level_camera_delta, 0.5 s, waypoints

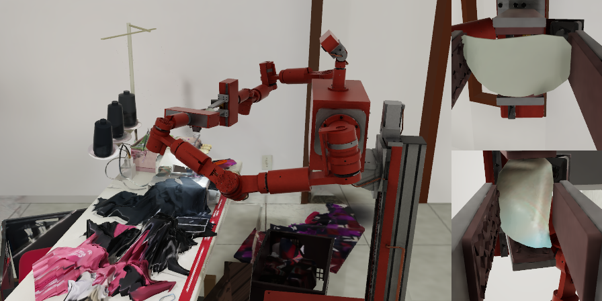R -47 499 1764, -44 0 -90, 0 100 0, 23. L -53 499 1750, 43 14 89, -90 0 43, 42. Camera 904, 0 34 94, 100 0 0

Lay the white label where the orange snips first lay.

R499500500500501500515 L500500500499500499494
